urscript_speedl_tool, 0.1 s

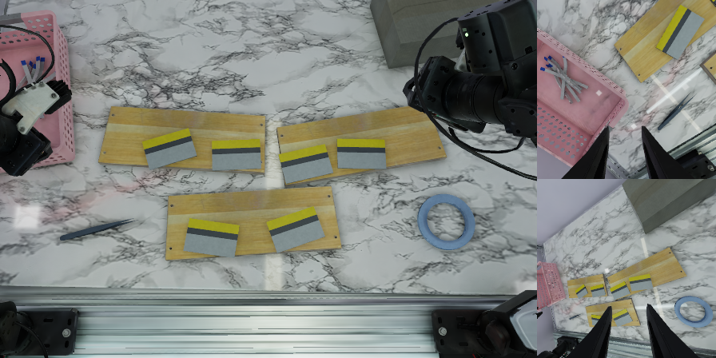R 226 597 316, -23 84 48, 90 38 -22, 42. L -361 708 279, 8 97 25, 75 11 -65, 41. Camera 849, 1 95 30, 100 -1 0

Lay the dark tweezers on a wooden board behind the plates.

speedl(in_tool([0.000, 0.000, 0.000, 0.00, 0.00, 0.00]), a=5) # right
rq_move(140) # right
speedl(in_tool([0.008, 0.233, 0.043, -0.14, 0.02, 0.99]), a=5) # left
rq_move(140) # left
